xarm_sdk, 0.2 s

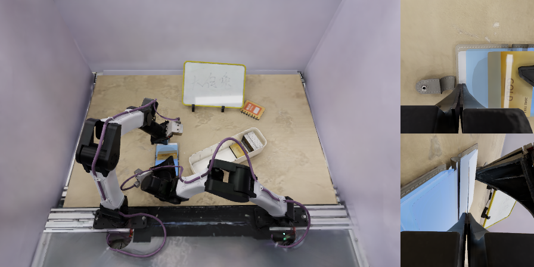R 242 134 26, 90 21 -38, 38 3 92, 1. L 325 153 21, 0 -56 -83, -100 -2 2, 0. Camera -159 13 957, 49 -1 -87, -1 -100 1
right.set_servo_cartesian([242.0, 133.7, 25.9, 112.4, -2.8, 101.9])
right.set_gripper_position(7)
left.set_servo_cartesian([325.1, 153.4, 20.5, 178.7, -34.3, -88.2])
left.set_gripper_position(0)

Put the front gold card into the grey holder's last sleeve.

right.set_servo_cartesian([249.1, 135.7, 28.7, 111.6, -3.3, 101.8])
right.set_gripper_position(0)
left.set_servo_cartesian([325.0, 153.5, 20.5, 178.7, -34.3, -88.2])
